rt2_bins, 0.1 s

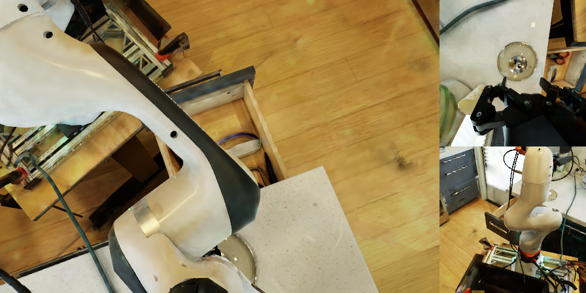R 558 -14 127, -1 6 -100, -87 49 3, 84. Camera 528 22 867, -18 16 -97, 68 74 0

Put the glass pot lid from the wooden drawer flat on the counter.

0 128 128 128 128 128 128 0
